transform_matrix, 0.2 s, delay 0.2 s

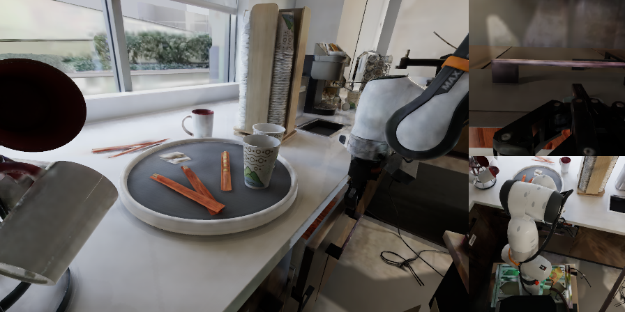R 372 -133 140, -1 -1 -100, 22 98 -1, 0. Camera 430 458 515, 41 -81 -41, -88 -46 4
matrix: -0.975 0.221 -0.009 0.372 0.221 0.975 -0.005 -0.133 0.008 -0.007 -1.000 0.140; gripper: 0.000

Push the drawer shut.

matrix: -0.949 0.224 0.223 0.403 0.219 0.975 -0.047 -0.138 -0.227 0.004 -0.974 0.138
